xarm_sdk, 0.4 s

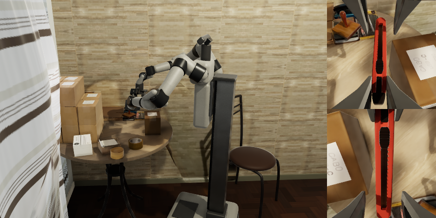R 509 -76 210, -1 14 -99, 99 17 1, 39. L 494 12 205, 17 -87 -47, -98 -19 0, 16. Base. Camera -338 1728 883, 32 -88 -34, -94 -34 0
right.set_servo_cartesian([509.0, -75.7, 209.5, 179.4, -8.3, 99.9])
right.set_gripper_position(371)
left.set_servo_cartesian([493.7, 12.5, 205.0, 179.7, -62.1, -78.8])
left.set_gripper_position(148)
base.move(0.0, 0.0, 0.0)

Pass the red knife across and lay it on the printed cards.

right.set_servo_cartesian([515.6, -95.1, 242.9, 178.9, -9.2, 99.1])
right.set_gripper_position(380)
left.set_servo_cartesian([488.5, 61.6, 202.4, 179.4, -62.6, -76.8])
left.set_gripper_position(0)
